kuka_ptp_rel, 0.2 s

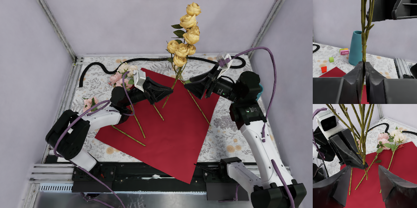R joints 8 57 56 1 -50 18, 270 -122 378, 52 85 1, 82 -49 -30, 44. L joints -36 93 46 71 40 -26, 282 -44 308, 19 -93 32, -98 -14 16, 5. Camera -152 -15 950, 49 3 -87, 2 -100 -3

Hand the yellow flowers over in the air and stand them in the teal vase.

R: PTP_REL {A1 -0.12, A2 0.10, A3 0.14, A4 0.26, A5 -0.50, A6 -0.21}
R: GRIP(44.2)
L: PTP_REL {A1 0.04, A2 -0.18, A3 -0.17, A4 0.04, A5 0.04, A6 -0.02}
L: GRIP(0.0)
